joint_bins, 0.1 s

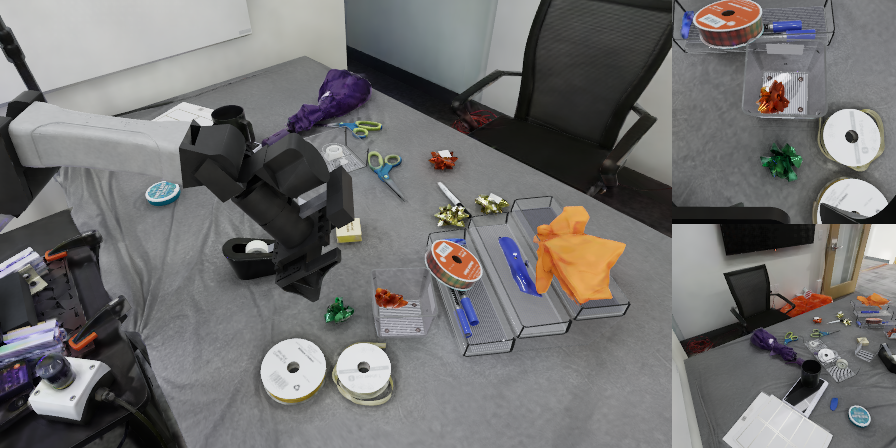R joints -36 143 131 -46 0 0, 468 -333 113, 43 -30 -85, -57 -82 0, 66. Camera 265 -733 624, 40 63 -67, 81 -58 -6

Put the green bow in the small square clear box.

128 128 128 128 128 128 229
